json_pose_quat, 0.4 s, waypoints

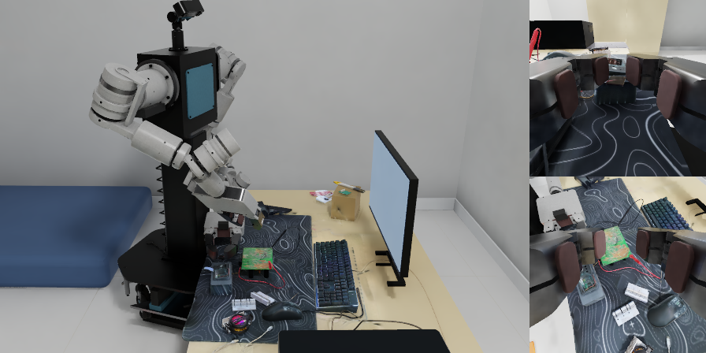R 386 -292 259, 2 74 -67, 100 -6 -3, 50. L 238 -204 67, 34 -94 -10, -94 -34 -4, 26. Camera 940 -1678 962, -32 88 -34, 94 34 0
{"right": {"position": [0.386, -0.292, 0.259], "rotation": [0.290, -0.669, -0.621, -0.287], "gripper": 0.050}, "left": {"position": [0.238, -0.204, 0.067], "rotation": [0.375, 0.599, -0.436, 0.556], "gripper": 0.026}}

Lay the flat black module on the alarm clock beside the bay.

{"right": {"position": [0.387, -0.290, 0.259], "rotation": [0.289, -0.667, -0.626, -0.282], "gripper": 0.051}, "left": {"position": [0.249, -0.219, 0.067], "rotation": [0.360, 0.610, -0.422, 0.566]}}
